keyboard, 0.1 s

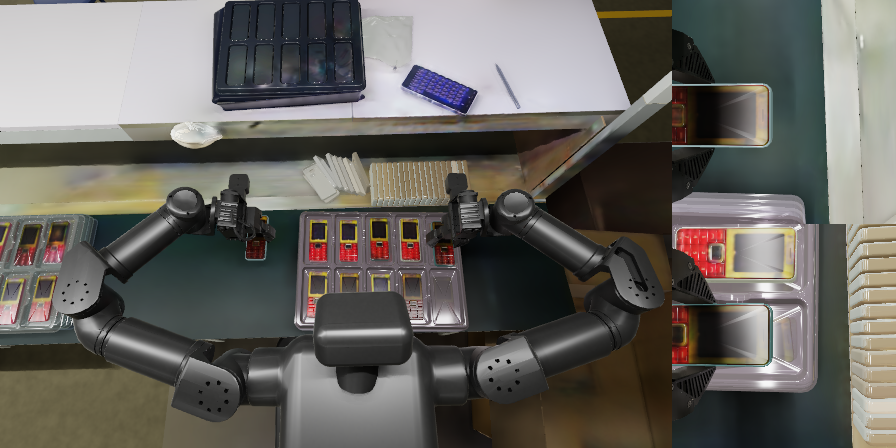R 311 1032 320, 0 100 0, 100 0 0, 58. L -239 1029 336, 1 100 0, 100 -1 -1, 60. Camera 1144, 0 94 35, 100 1 0

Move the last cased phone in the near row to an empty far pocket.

R> f2 w3 x14 L> x17
